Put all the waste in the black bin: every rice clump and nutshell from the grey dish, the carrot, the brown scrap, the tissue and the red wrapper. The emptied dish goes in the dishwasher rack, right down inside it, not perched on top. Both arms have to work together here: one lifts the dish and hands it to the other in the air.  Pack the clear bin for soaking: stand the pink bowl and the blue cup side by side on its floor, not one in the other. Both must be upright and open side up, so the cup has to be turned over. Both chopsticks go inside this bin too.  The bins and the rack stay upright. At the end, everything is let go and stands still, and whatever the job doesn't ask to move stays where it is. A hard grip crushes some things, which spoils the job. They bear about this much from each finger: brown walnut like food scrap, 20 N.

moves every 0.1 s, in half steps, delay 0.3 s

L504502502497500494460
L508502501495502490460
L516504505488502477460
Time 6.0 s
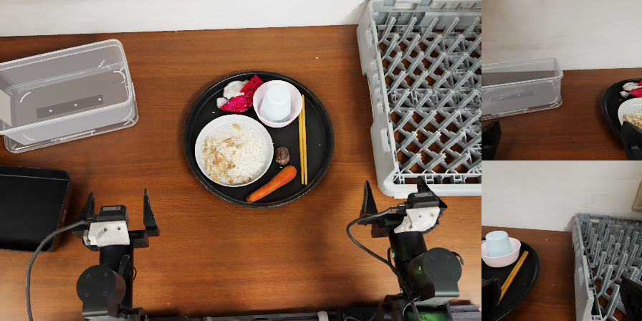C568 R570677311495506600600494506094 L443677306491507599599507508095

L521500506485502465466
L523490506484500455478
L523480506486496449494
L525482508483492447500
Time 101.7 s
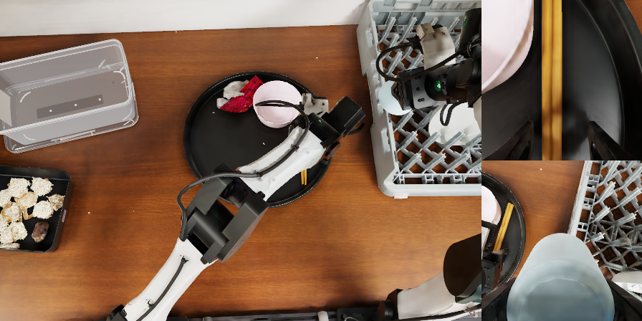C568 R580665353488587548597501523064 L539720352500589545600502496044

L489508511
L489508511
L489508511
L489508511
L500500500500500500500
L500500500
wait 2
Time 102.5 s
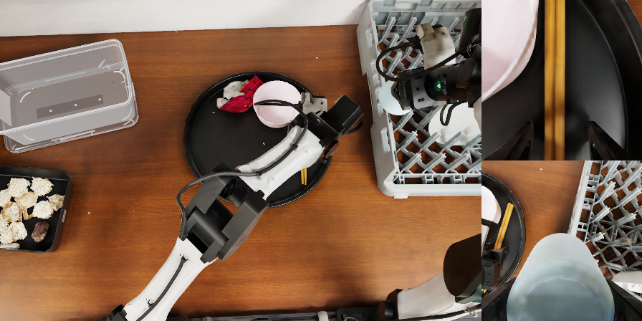C568 R580665353488587548597501523064 L539720353500589545600502496044

L502500498500500500495
L502500498500500500495
L502500498500500500492
L504500498500500500492
L504500498500500500492
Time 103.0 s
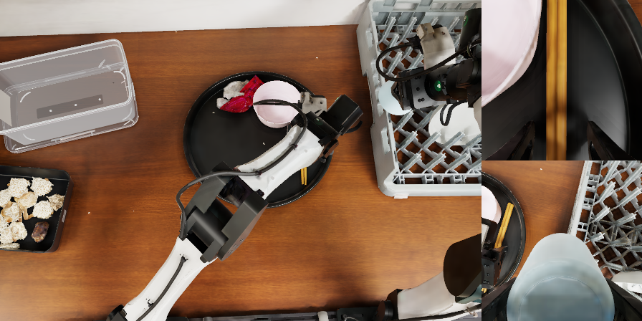C568 R580665353488587548597501523064 L539720353500589546600502496040

L504500498500500498492
L504500496500500498492
L504500496498500498492
L504500496498500498492
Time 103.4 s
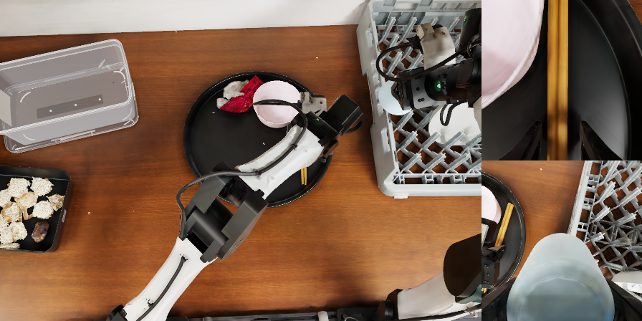C568 R580665353488587548597501523064 L538720353499589546600503496028

L504500496498500498492
L504500496498500498492
L504500496498500498493
L504500496498502498494
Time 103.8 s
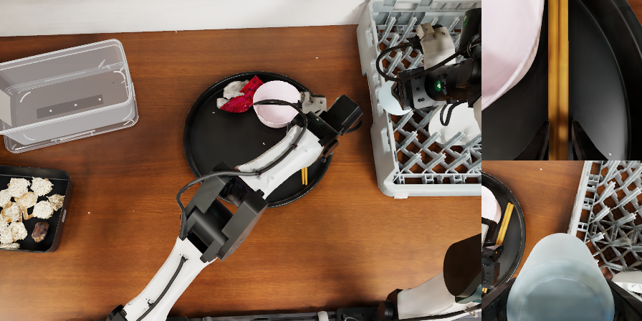C568 R580665353488587548597501523064 L538720353499589546600503497016

L504500496498502498495
L504500496498502498495
L504500496498500498506
L504500496
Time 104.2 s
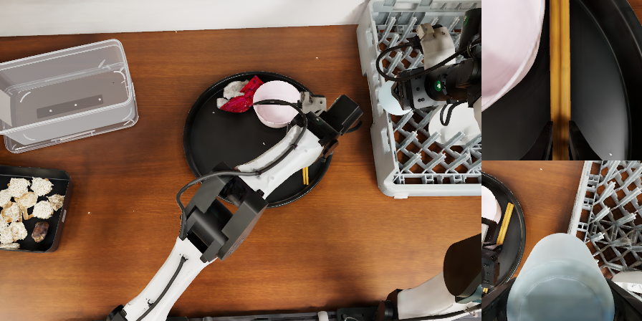C568 R580665353488587548597501523064 L538720353499589546600503497014

L508494495500502498500
L510486495502502496500
L516464495505502494500
L520444494507502491500
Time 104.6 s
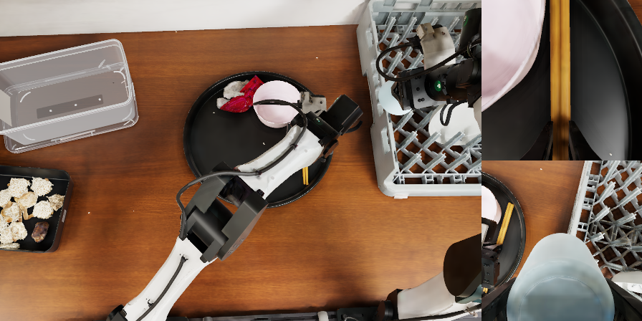C568 R580665353488587548597501523064 L538720353499589546600503497013

L520416496511500487500
L520388498515500485500
L520370500519500482500
L520360500520500480500
L518384496517500484500
L514414495513500489500
L511438493509500491500
L509446493507500493500
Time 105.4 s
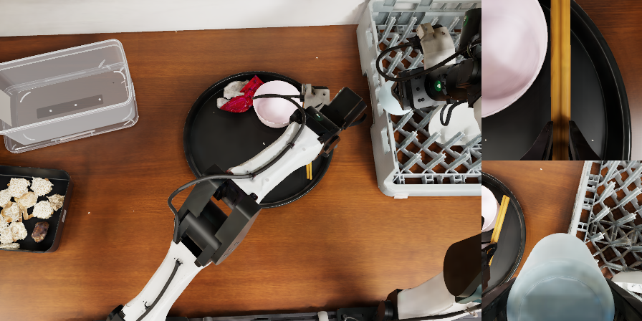C568 R580665353488587548597501523064 L540707354505586551600497496013

L507446493507500493500
L509446493507500493500
L509446493507500493500
L509446493507500493500
L509446493507500493500
L509446493507500493500
L510448495507500493500
L506452497507498493500
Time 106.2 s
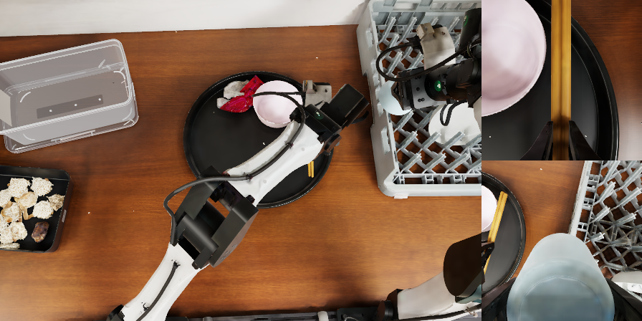C568 R580665353488587548597501523064 L540707354505586551600497496014

L506452499507498493500
L506452499507498493500
L506452499507498493500
L506452499507498493500
L508452499507498493500
L508456501507498493500
L506470501506500495500
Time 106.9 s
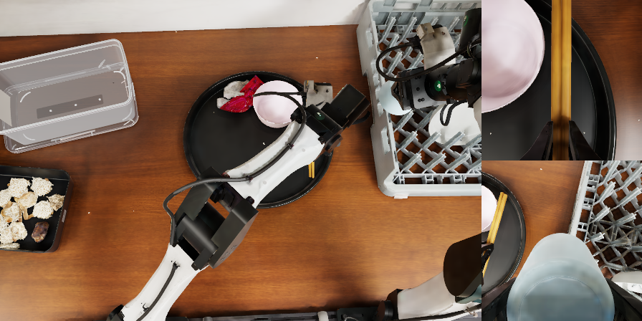C568 R580665353488587548597501523064 L540706353505586551600497496014

L502486500
L500492500
L500492500
L500492500
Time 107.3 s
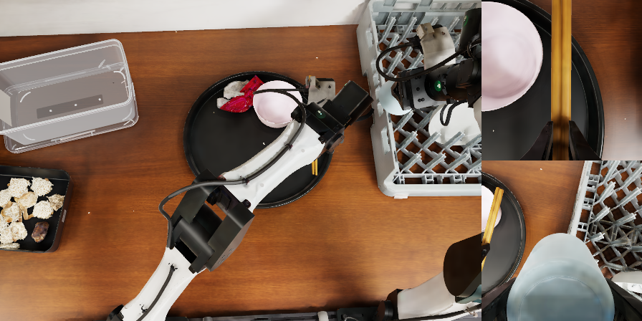C568 R580665353488587548597501523064 L541701353507584553600494496014

L500492500
L500492500
L500494500
L500496500
hold
L490500501500496500500
L480498502500492498500
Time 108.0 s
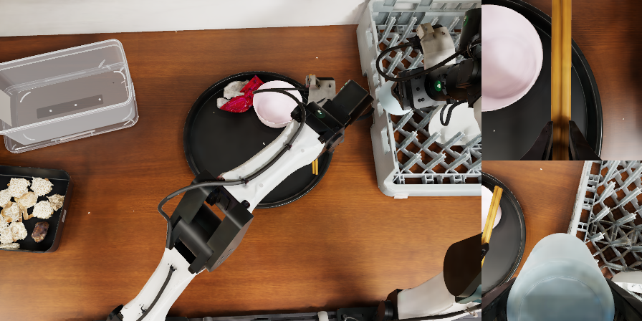C568 R580665353488587548597501523064 L541700353507584554600494496014

L452488506501482494500
L431484510501472492500
L417484517501468492500
L408484526501462492500
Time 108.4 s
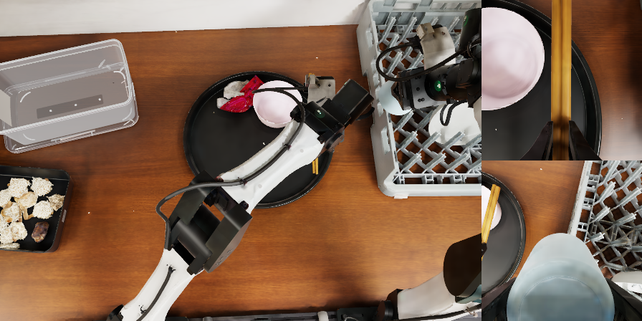C568 R580665353488587548597501523064 L540698353507583555600493498014

L406488522501462492500
L405490518501462492500
L405488518501462490500
L405486520503460490500
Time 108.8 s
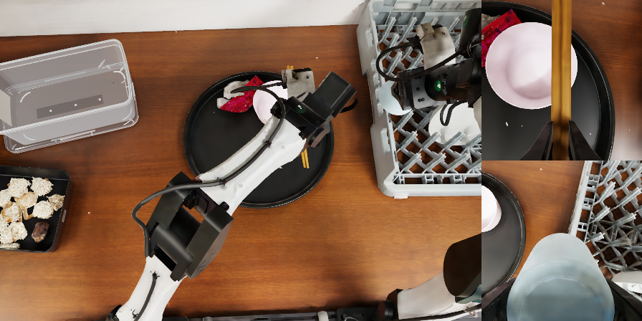C568 R580665353488587548597501523064 L528692355502582557598487514014

L405488518503460490500
L405490518501460492500
L405490516501462492500
L403494514501462492500
